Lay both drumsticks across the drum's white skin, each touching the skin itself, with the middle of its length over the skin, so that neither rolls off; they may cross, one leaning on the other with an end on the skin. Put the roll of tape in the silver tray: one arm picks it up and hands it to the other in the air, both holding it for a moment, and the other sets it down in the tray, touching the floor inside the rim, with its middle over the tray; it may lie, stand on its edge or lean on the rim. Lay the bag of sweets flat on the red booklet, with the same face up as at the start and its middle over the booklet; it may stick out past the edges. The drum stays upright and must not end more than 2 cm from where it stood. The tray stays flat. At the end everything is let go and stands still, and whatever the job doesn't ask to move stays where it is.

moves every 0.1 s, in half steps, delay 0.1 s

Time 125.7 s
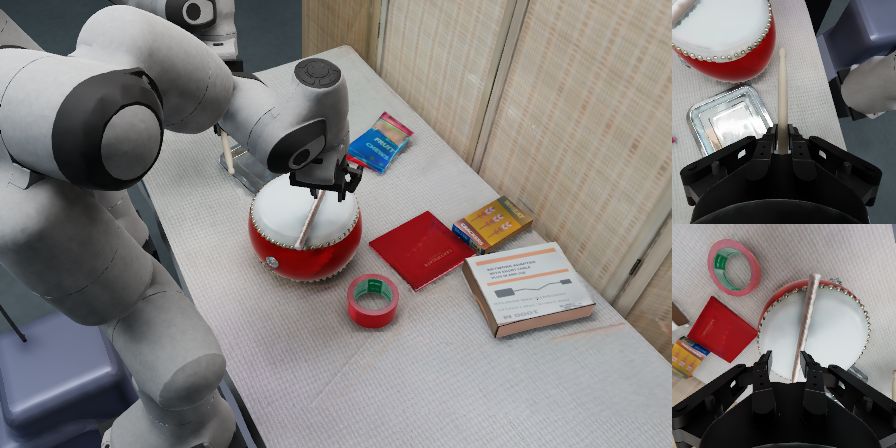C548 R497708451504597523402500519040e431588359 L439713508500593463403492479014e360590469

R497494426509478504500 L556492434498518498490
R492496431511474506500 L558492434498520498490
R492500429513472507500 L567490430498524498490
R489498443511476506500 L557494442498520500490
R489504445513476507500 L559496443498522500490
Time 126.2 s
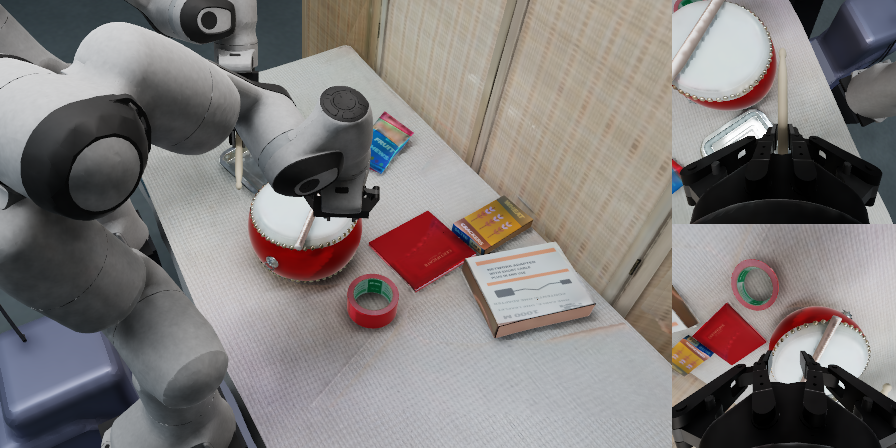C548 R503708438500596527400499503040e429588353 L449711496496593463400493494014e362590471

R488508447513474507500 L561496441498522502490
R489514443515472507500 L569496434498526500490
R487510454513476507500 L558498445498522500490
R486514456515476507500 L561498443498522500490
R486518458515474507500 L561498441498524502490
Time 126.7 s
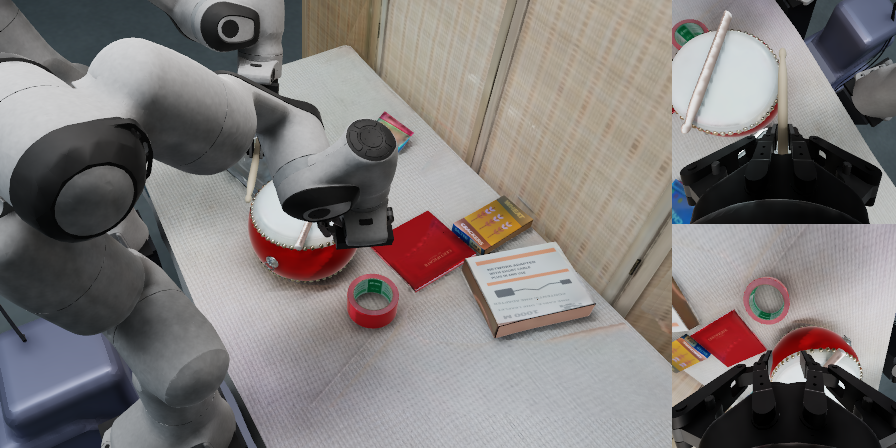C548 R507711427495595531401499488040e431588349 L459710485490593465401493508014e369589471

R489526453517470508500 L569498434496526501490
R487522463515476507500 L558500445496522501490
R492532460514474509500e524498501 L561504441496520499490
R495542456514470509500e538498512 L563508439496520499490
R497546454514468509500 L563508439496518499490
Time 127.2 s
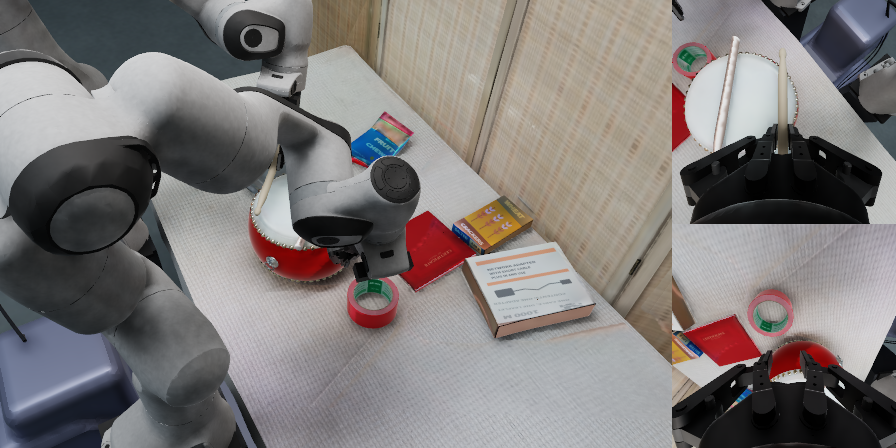C548 R509716418489593536404500472040e435588348 L469709475485593467403492522014e378588471

R504550452514472509500 L553516450496514501490
R506546458513476507500 L540522463496508501490
R506540469513480507500 L528526475
R504534478511484506500 L522526484
R502526488511486508500 L519522488
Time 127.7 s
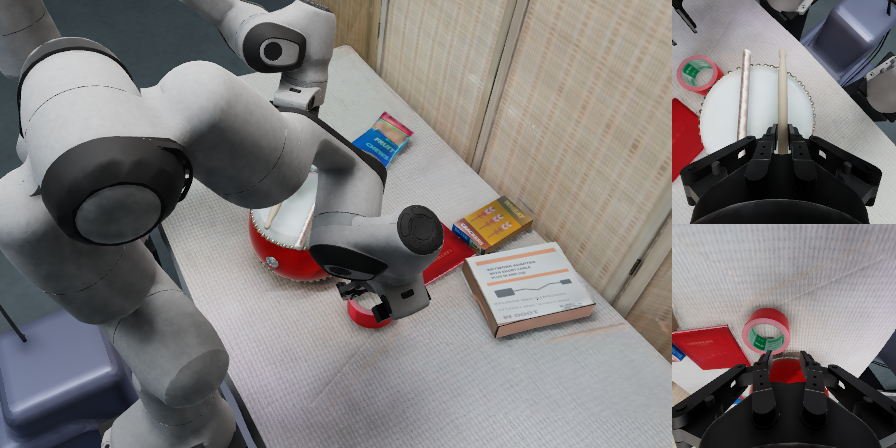C548 R511725407482591538410501456040e442588351 L476711467482593468405491528014e387588469

R499518496509490508500 L518518489
R495514503507494507500 L517518489
R492514509507498506500 L514518491
R489514512507500506500 L514520493
R489514514507500506500 L514522493
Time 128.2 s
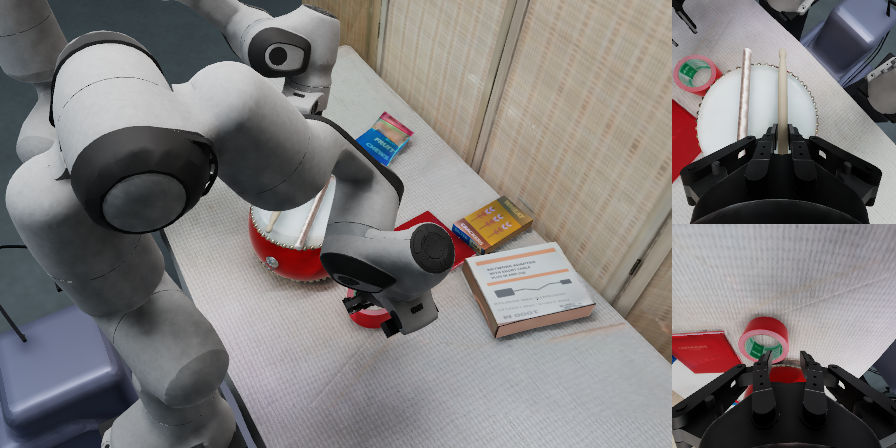C548 R512729404479590538413500452040e448588355 L476712467480592467405490529014e390589469

R491516514505500505500 L516524493499500494490
R493514515505500505500 L516522493499500494490
R493510515505502503500 L514518493499500494490
R493504515 L513516495497498493490
R493500515 L513514495497498493490
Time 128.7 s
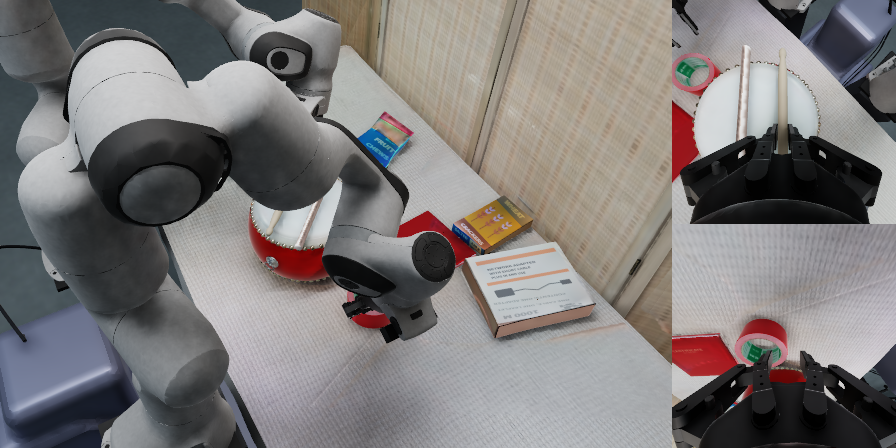C548 R512732404478589539413500451040e450589357 L477714467480592468405490529014e391589469

R493498515 L513512495497498493490
R493496515 L511512496497500493490
R493498513 L509510498
R494498509 L502508498
R497498504 L500506500
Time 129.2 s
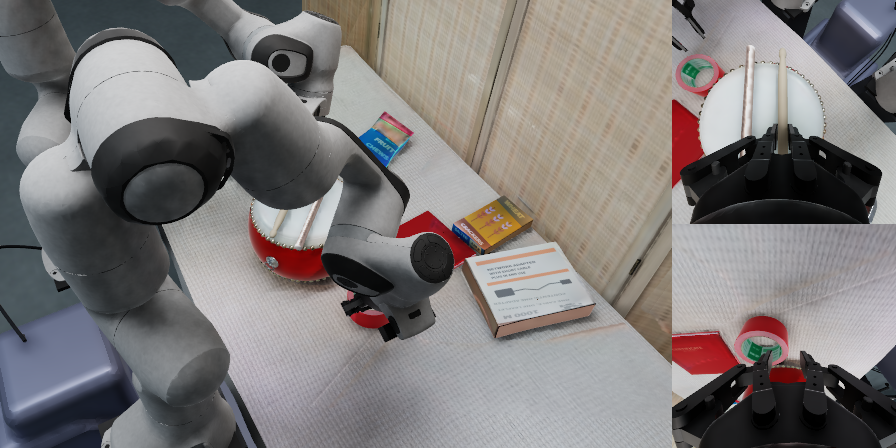C548 R511732406478589541412500452040e451589358 L478715466482593467405492529014e392589469

R498498502 L496502501
L496500501
L496498501
hold
hold
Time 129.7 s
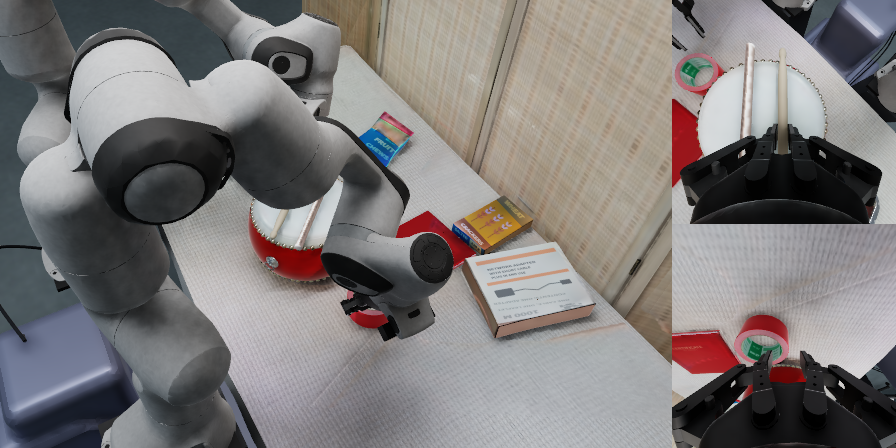C548 R511732406478589541412500452040e451589358 L478716466483593466405493529014e393589469

L498496498
hold
hold
hold
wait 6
R496512507 L500500502502498500516
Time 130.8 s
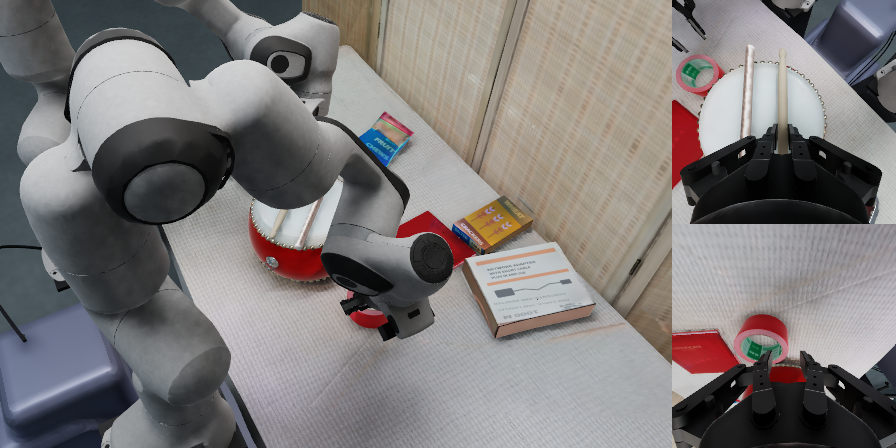C548 R511732406477588541412500452040e451589358 L478716466483593466405493529014e392589469

R493526513 L500500502502498500516
R487548524 L500500502502498500516
R484570527 L500500502502498500508
R485578523494498499500
R490580518490498498500
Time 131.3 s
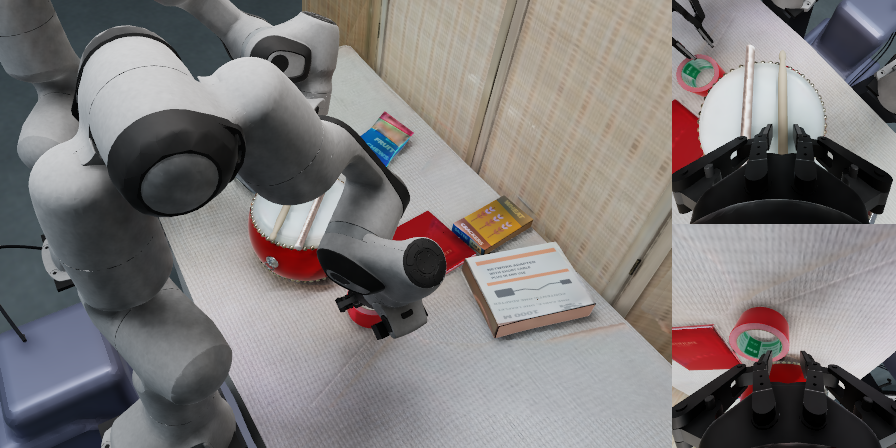C548 R508735411477587545412501453040e453590361 L478715466483593466405493529030e392589469

R500568512490498498500 L500488502
R506556509492498498500 L500476500
R511540504493498496500 L508454502
R514530501495500497500 L513436505500498502500
R515522499495500497500 L535430507498488502510
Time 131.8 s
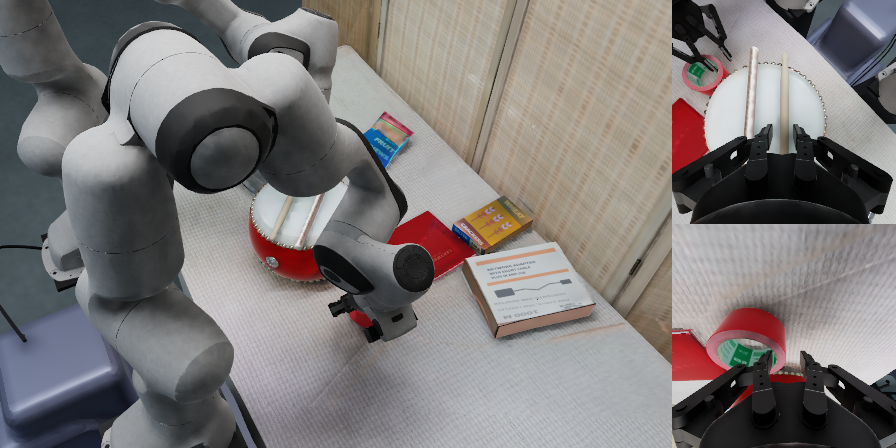C548 R506744414476587543412500452040e459592369 L479713466485593466404494527030e390589469

R513516497495500497500 L558430514496476501510
R511516496495500497500 L554448515495478503507
R511514496495500497460 L564460515493472503500
R509512496495500497460 L573470513491468502500
R507508497496500499463 L585474515489462502500
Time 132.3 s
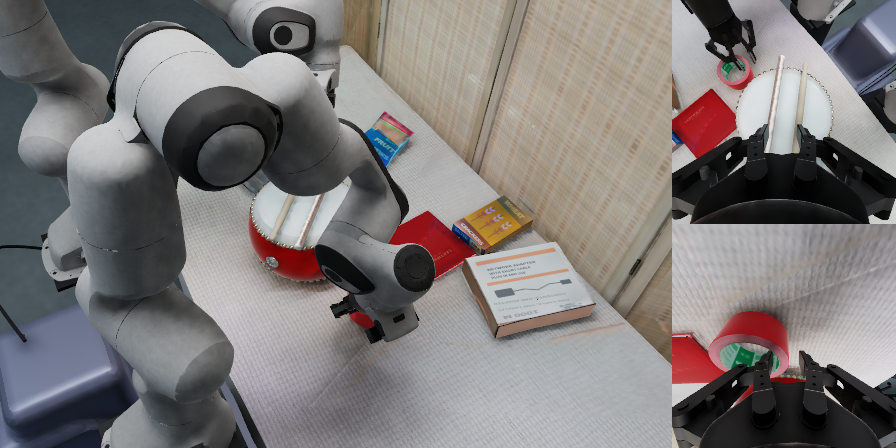C548 R507745413477588542412500452033e460593371 L488702468493593464401498513040e388588469

R505502497498500500472 L594478517489460502500
R502476498500500500481 L600480520492458500500
R500454498500500500484 L602484521492456498500
R504426509500500500484 L596486520492460498500
R508402520500502502484 L586488518492464498500
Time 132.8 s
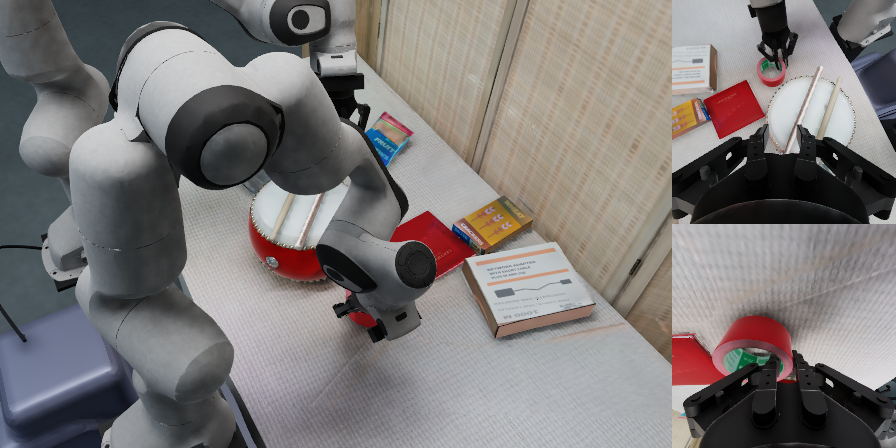C548 R508744413477589540413500451016e460593370 L502696470505591460401500487040e393589469

R507386528 L580490518494468501500
R500406520504504503490 L560496514496478501500
R502414529504504503490 L560496514496480501500
R506422538 L565494513496478499500
R510422551 L574492515494476499500
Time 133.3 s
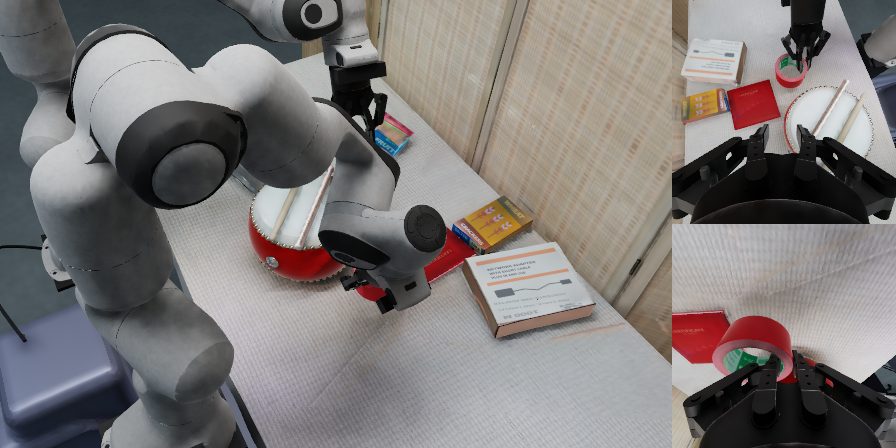C548 R511730419479589541413502451016e452589362 L512694472514590459405501469040e397590469

R509434547 L565494513496480499500
R510434551 L567494514496482499500
R512434551 L571494514496484499500
R515428556 L576492516496482499500
R513436546 L569494514496486499500
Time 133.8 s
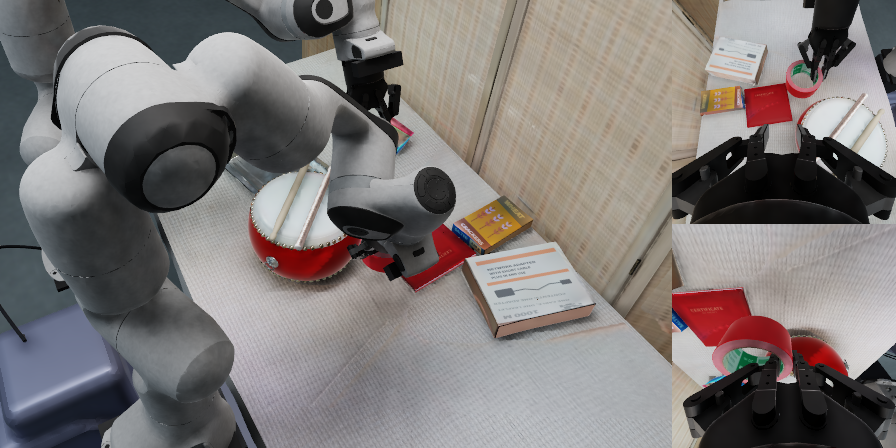C548 R515720429479588542413502451016e449589360 L521691474521589460410502457040e401591469

R512438551 L561498512498492502500
R509440555497502504490 L553502511
R509438565495502505490 L549502508
R508448553495502505490 L542502506
R503460556495502505490 L532504504
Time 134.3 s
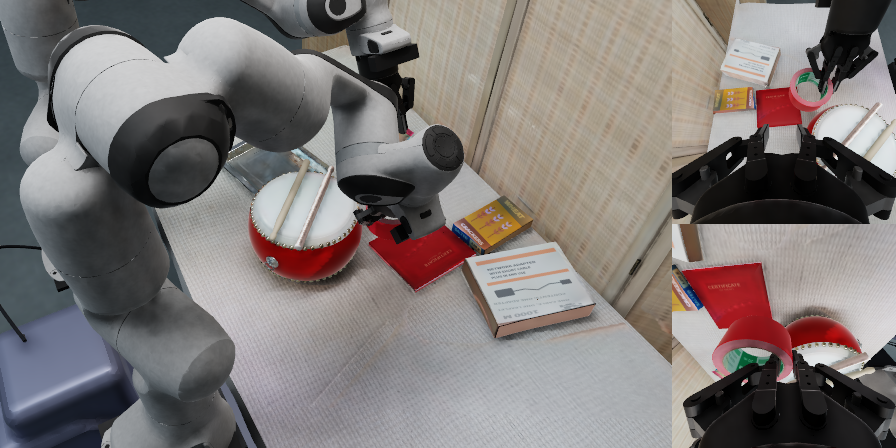C548 R517710442478588543413502451016e449589361 L528689476524589461412503452040e405593469

R499474553493502503490 L522506502
R497484553493502505490 L516506501
R496488548493502505490 L513506498
R500490539493502503490 L511506498
R503490523495502503490 L508504500
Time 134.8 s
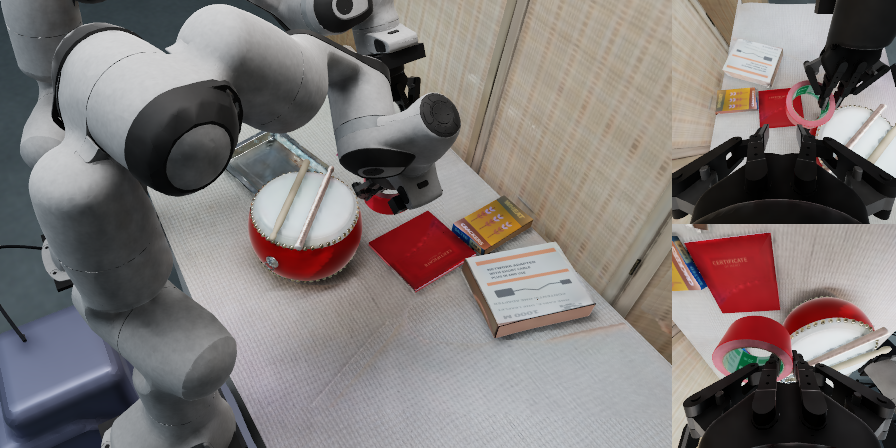C548 R517706453478588542413502451016e450589365 L531689476523589461412502452040e408594469

R503492517495504503490 L504502499
R502494513495504503490
R498494512495504503490
R497494514
R497494516 L496498501
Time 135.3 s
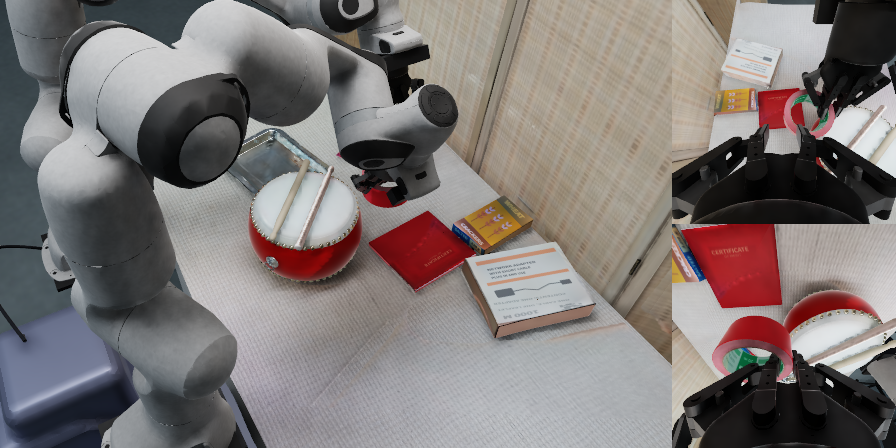C548 R516706457477588542413501450016e451590367 L532690476522589460412500453040e410594469

R499494516 L496498501
R500494512 L496498501
R503494507
R504494503 L496498499
R506492499498506500490 L496498499
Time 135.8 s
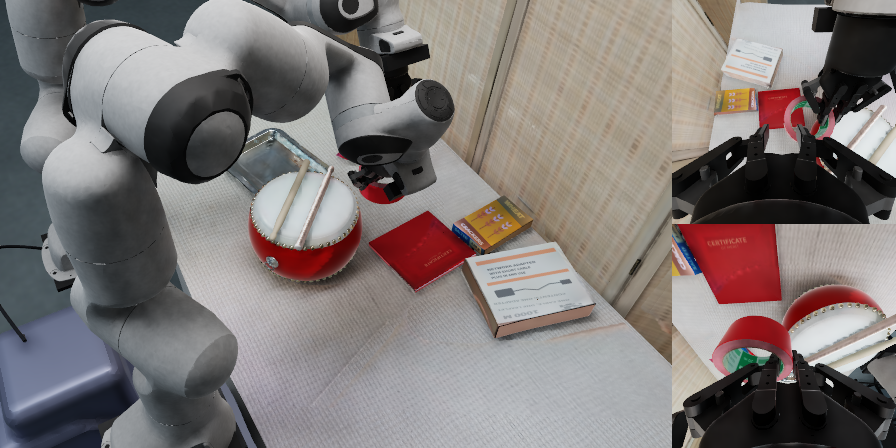C548 R515706460476588541414500450016e452590369 L532690476522589460412500453040e410594469

R506492499498506500490 L496498499
R506492499498506500490 L496498499
R506492499 L496498499
R504492499
R503494496
R501494496 L496502499
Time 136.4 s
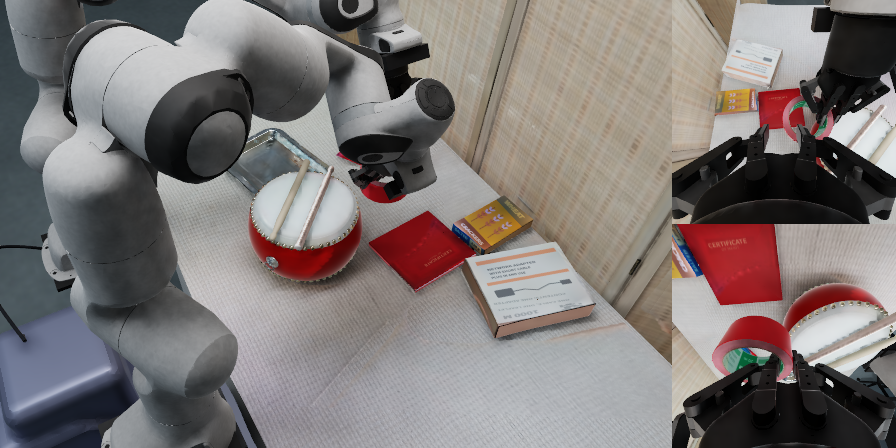C548 R515706460477588541412500452016e452590369 L532689476522589460412501453040e410594469

R499496496 L496502499
R499496496
R499496496
R499496496
R498498498
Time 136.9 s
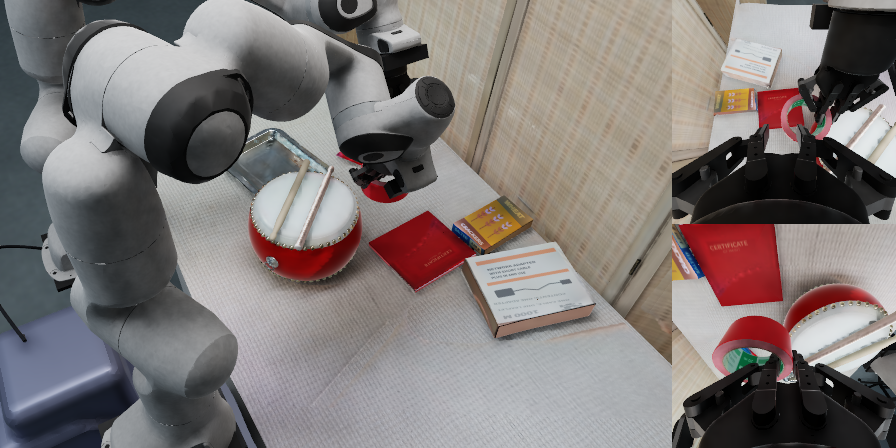C548 R516705460478589541412500452016e452590369 L532689476522589460412500453040e410594469

R496500497
R496500497
R496502497
R496502497
R496502497 L503514495500500498500
R496502497 L506528489
R496502497 L510546482501500496500
L517558477503498495500
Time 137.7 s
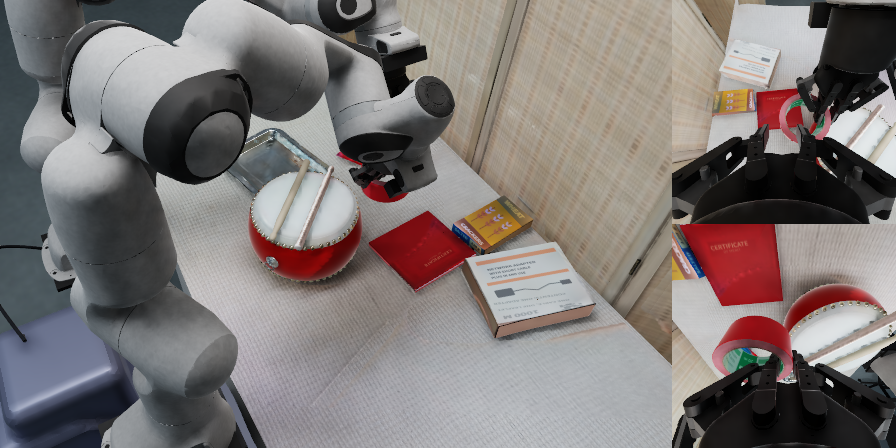C548 R516705460478589541412500452016e451590368 L531690475522588459412500453040e410594469

L523562476505498495500
L525558479505498497500
L524550482
L525540489
L522534490
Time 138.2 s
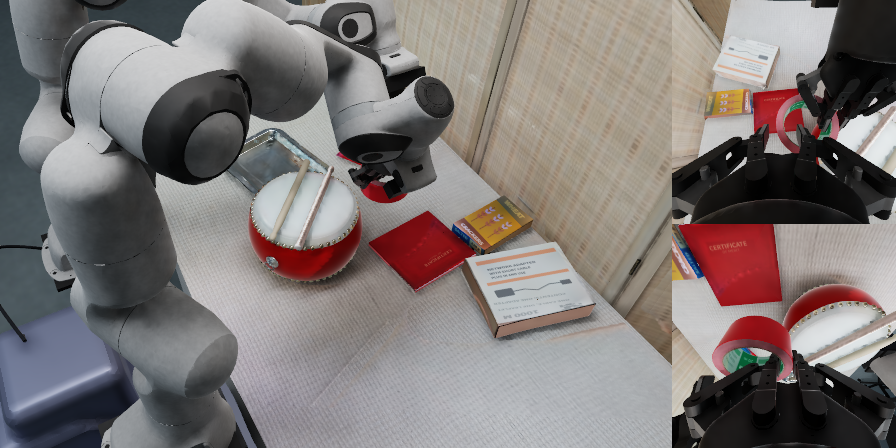C548 R515705460478589541412500452016e451590368 L532699471523588459412501453040e412595468

L522524494
L522524494
L522524494
L522526492
L520524492
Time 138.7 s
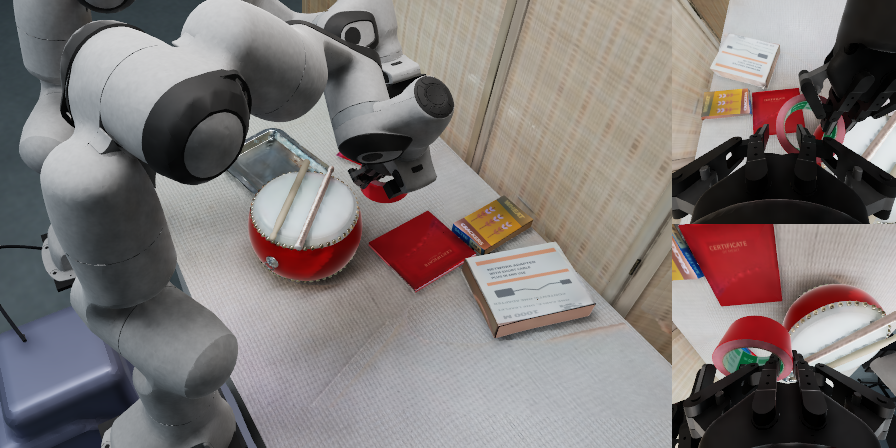C548 R515705460478589541412500452016e451590368 L533702470523588459412501453040e414596468

L520520494
L519516496
L518514500
L518512500
L516510499503498496460
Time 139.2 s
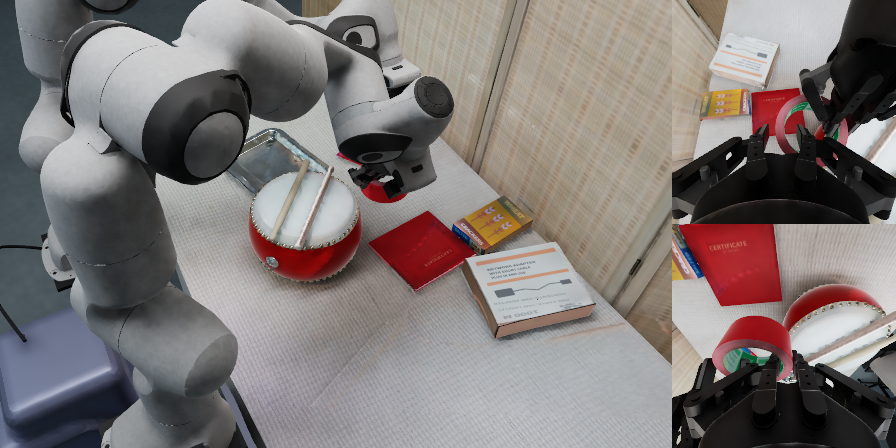C548 R515705460478589541412500452016e451590368 L533703470523588459412501453040e415597468

L515508499503500496460
L510506500502500498463
L508500502500500500473
L506500509500500500483
L506498509500498500484
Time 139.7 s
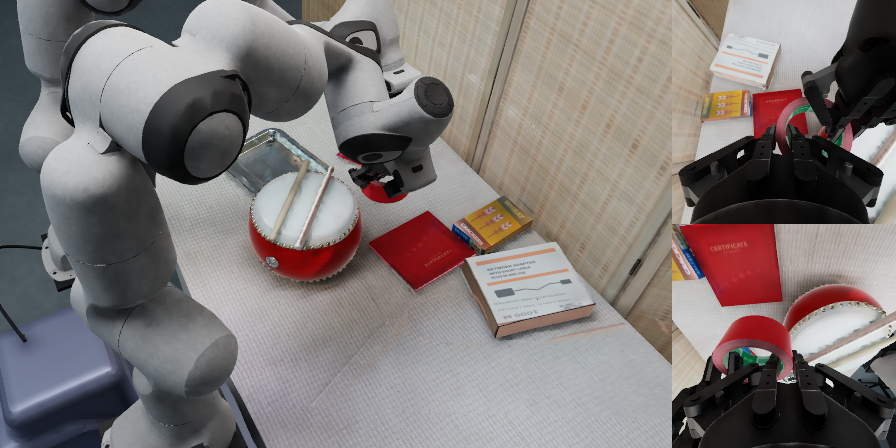C548 R516705460478589541412500452016e451590368 L534704468524588460412503453016e416597467

L506498509500498500484
L506498509
L506498509
L506498509
L506498509
L506500509
L504500509
L504500509
L504500509
L504500509
L504500509
R498500500500498502524 L504500509
R498500500500498502524 L504500509
R498500500500498502524 L504500509
R500500498500500500516 L501500504
R503500496500500500507 L499498496
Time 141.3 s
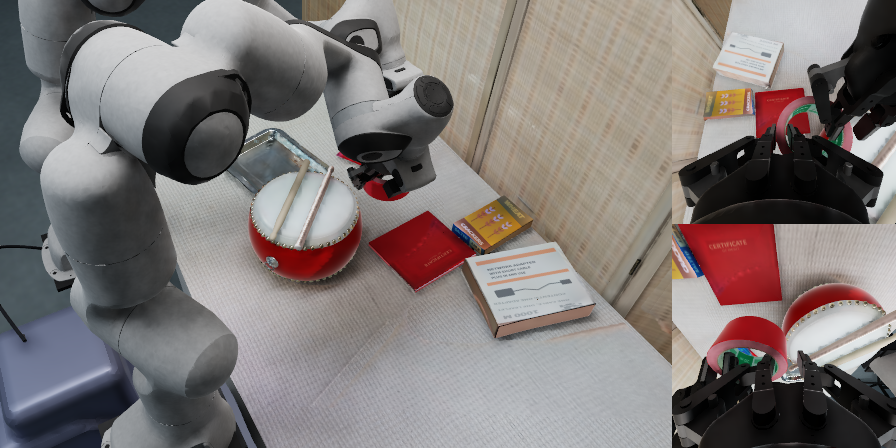C548 R515705460477589541412500452036e451590368 L535704470525588460412503452016e417597468

R505500497 L496498489
R509482487 L496496489
R512464480 L496496489
R520438471503496496500 L496496491
R528418465507492493500 L495498493
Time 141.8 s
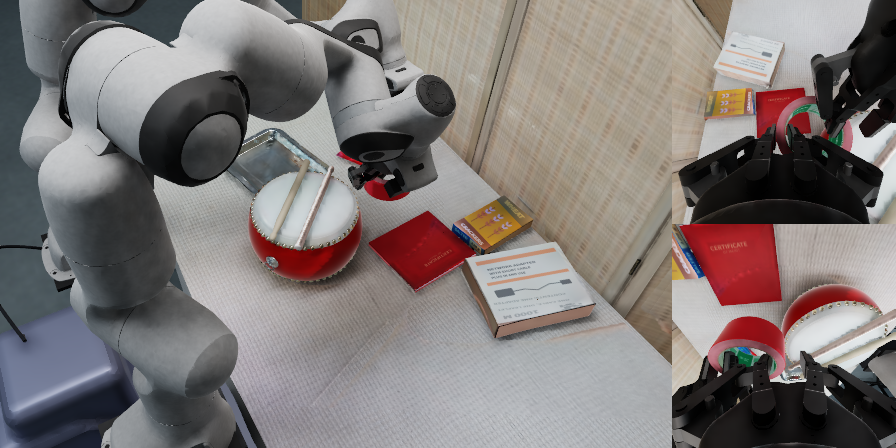C548 R516703459477588541413500451040e450590367 L536704470525588460412503452016e417598468

R532412464508492491500 L495498495
R549434488515484485500 L494500509
R567460514519476477500 L494504521
R562484527517478479500 L493506525
R566512546519476479500 L492512551
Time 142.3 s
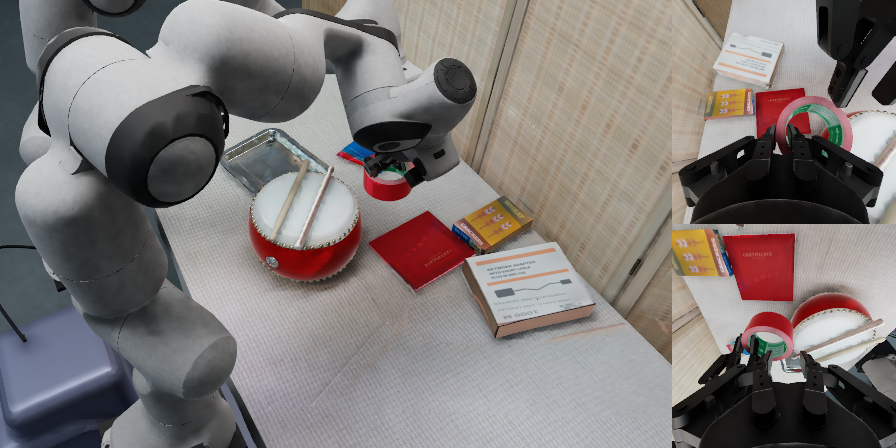C548 R523690455481587546418511445040e448589361 L536704470525588460412503452016e417598468

R573532562521474478500 L491520574
R568538559519478479500 L489522571
R567542561519480479500 L488526579
R565542560519480477500 L487528581
R565538562521478476500 L488530587
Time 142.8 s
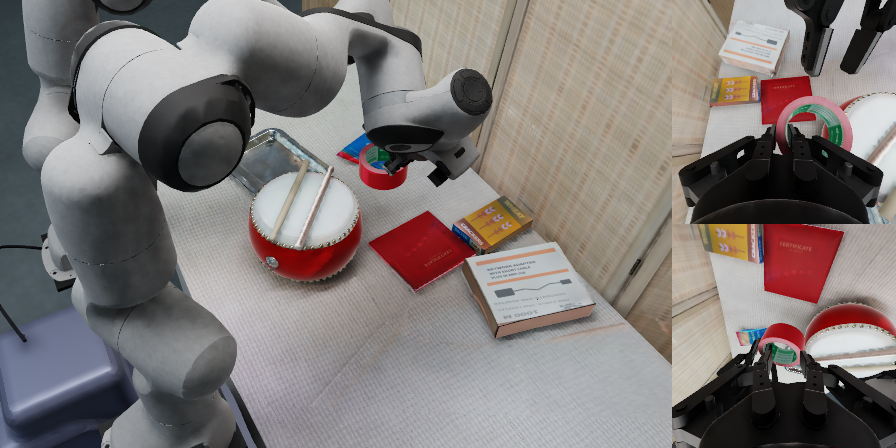C548 R531693462483583553429527435040e453591368 L534707482525589462413504451016e418598471

R562540564521478476500 L480534590
R561542563521478476500 L472536588
R559544563521478476500 L466536585
R556546565521478476500 L456536577
R554546566519478475500 L445536568
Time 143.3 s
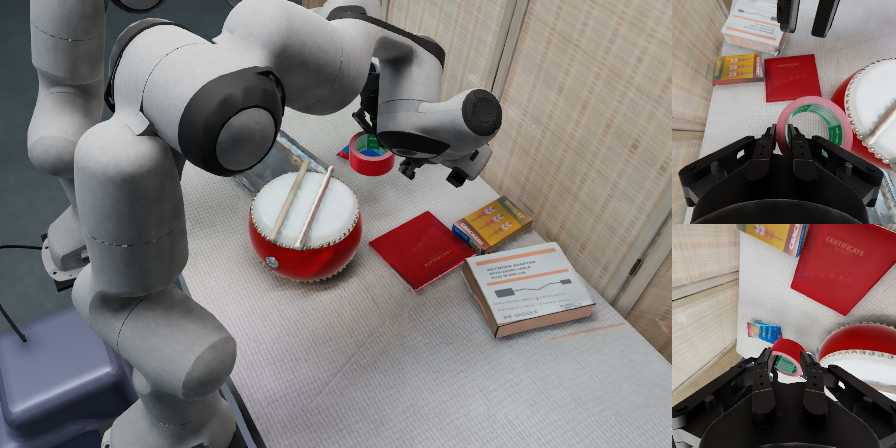C548 R538699471484577562444544430040e460594376 L529713499525589462413504451016e420600475

R554546566519480475500 L436538562
R552548566521480476500 L422538551
R550548567521480476500 L414538542496502501490
R548550565521478476500 L407536536
R546552566521478476500 L402530529
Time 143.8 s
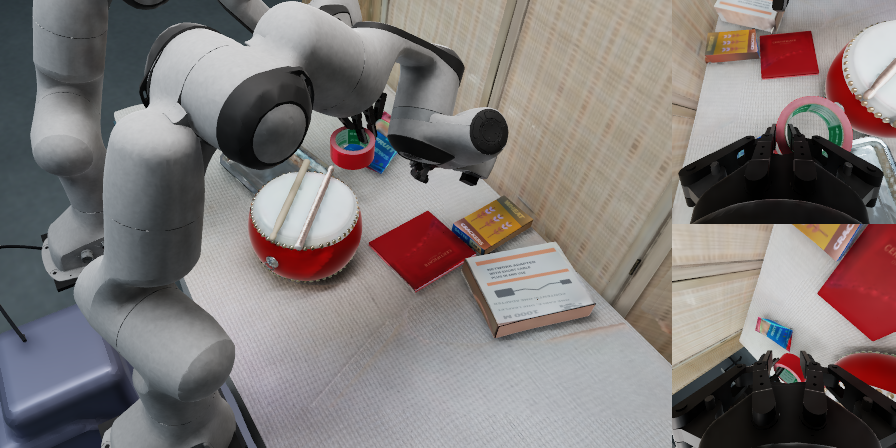C548 R544705480484571569462560429040e468600384 L518720511523589462412502452016e419601479

R543552568523478478500 L399526524
R541550568523478478500 L398522522
R539552569523478478500 L396522521
R539552569525478479500 L397522524
R539552571524478480500 L397524524499500496490
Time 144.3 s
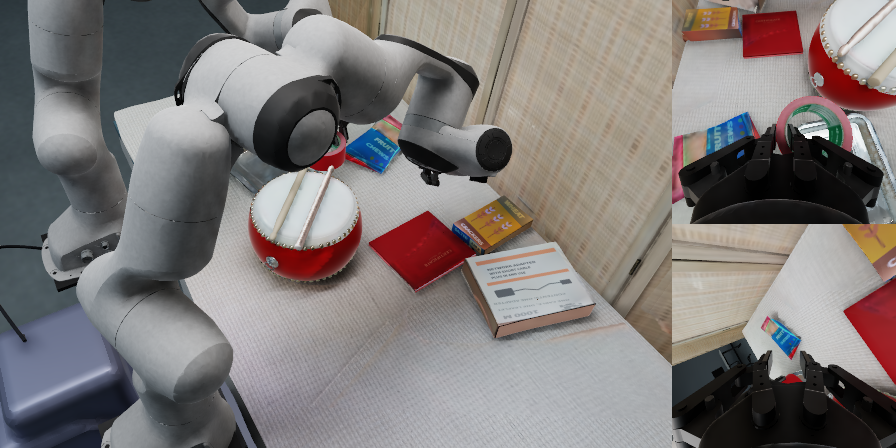C548 R548712489484565574482572433040e475607391 L502727517522589460412500453016e416599482

R539554571524478480500 L399526524
R540556574524478480500 L399526524
R540556574525478479500 L401528525
R542562582527476479500 L408534522
R544566586527476477500 L414538519
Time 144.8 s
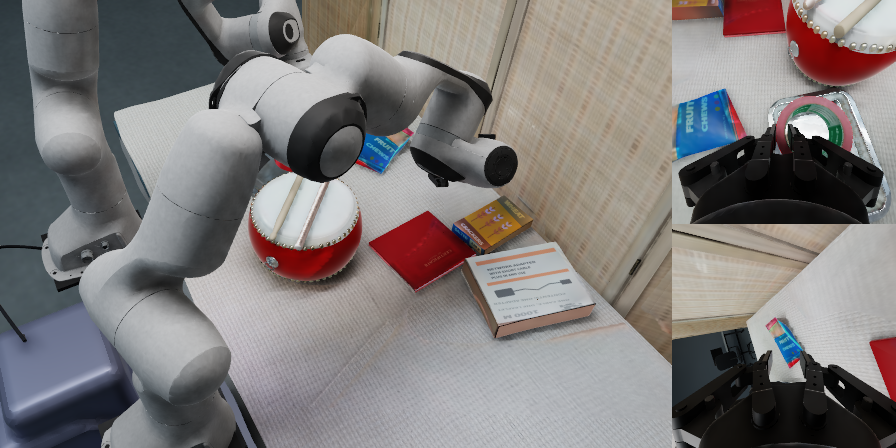C548 R552720499479558579503581442040e483617397 L484733523521589459412500453016e412598484

R542562582524478480500 L430536514
R543566580522484484500 L449534508
R540562574518488489500 L469532504
R537558567516492491500 L481530502
R535552558516494493500 L485530503
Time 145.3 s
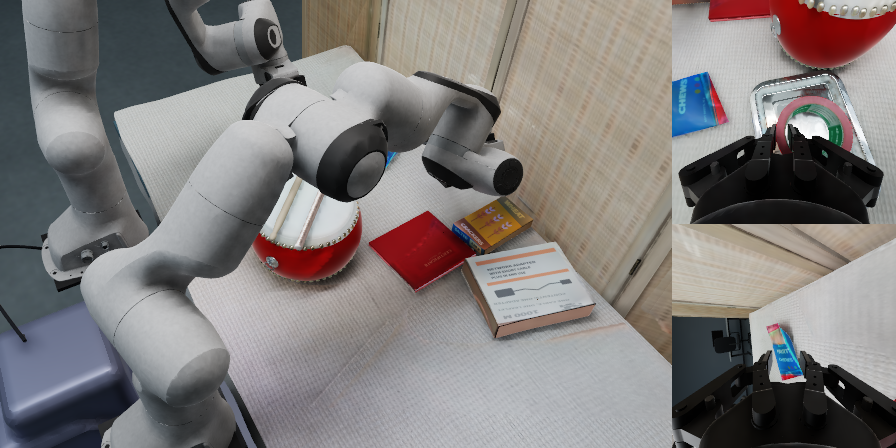C548 R556730510474552582519585452040e491631402 L475738525523588459412501453016e411598486

R533544550513496495500 L487528503
R527532538511498498500 L489522504
R525528530508500500500 L491520502
R520526522508502500500 L493518503
R517526518506502501500 L493518503
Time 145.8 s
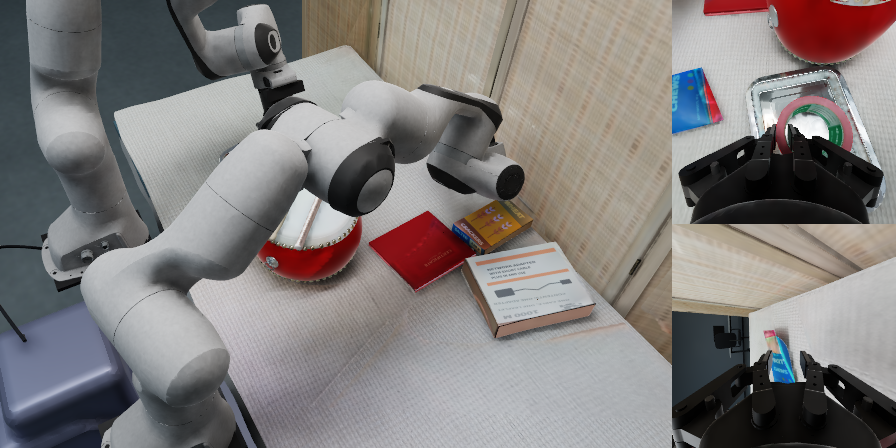C548 R558736516473550582524586456040e494641405 L474741525523588459412501453016e413599487

R513528517506502501500 L493520503
R513528515506502501500 L493520503
R513530515506502501500 L495520503
R513526515506502501500 L495518503
R512520513506502501500 L497514504
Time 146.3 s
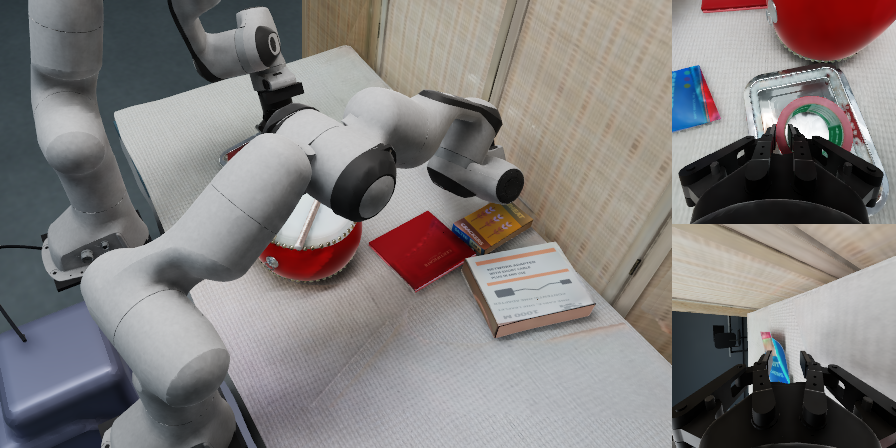C548 R559739517473550582524586456040e495644406 L473743525523588459412501453016e414599487

R512514513506502501500 L497512504
R512510511506502501500 L497510504
R510508510506504501500 L497510504
R510508510506504501500 L497510504
R509508508 L496508501
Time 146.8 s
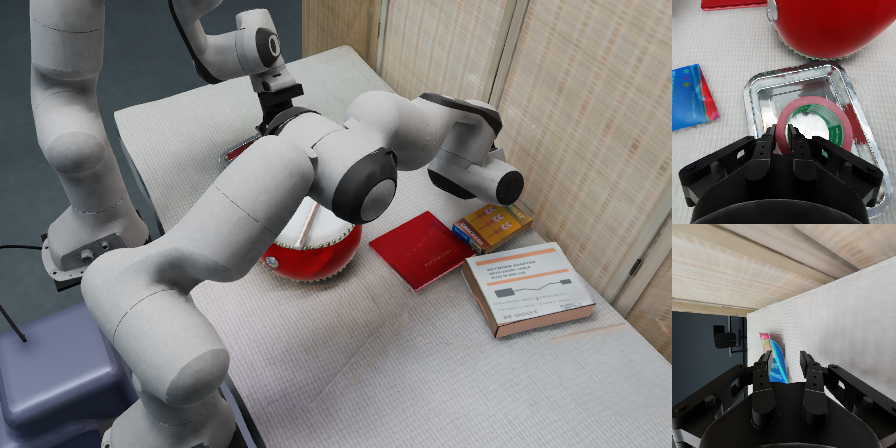C548 R559740518473549583524587457040e496646406 L473744525523588459412501453016e414600487

R509508506 L498504500
R507506506
R503502505
hold
hold
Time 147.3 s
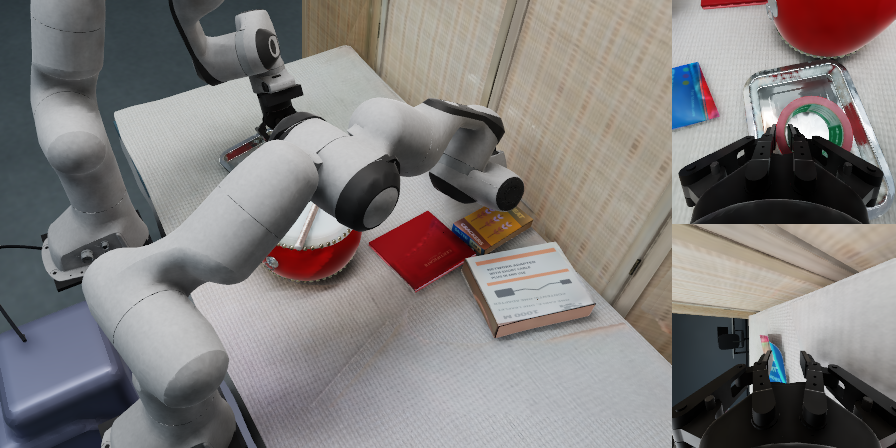C548 R560741518473547584523588458040e497648406 L473745526524588459412502453016e414600488

hold
hold
hold
hold
hold
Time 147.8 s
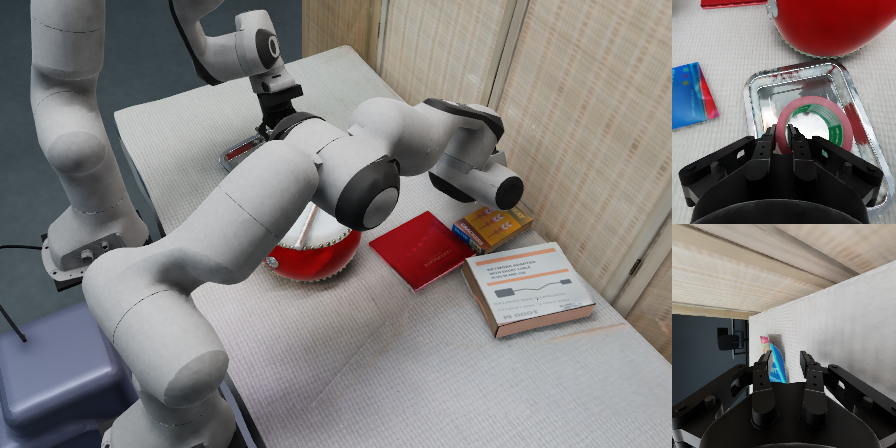C548 R561741519474547584523588458040e497648406 L473745526524588459412502453016e414600488

L498500498500500502522
L498500498500500502522
L498500498500500502522
L498498500500500502513
L500496502
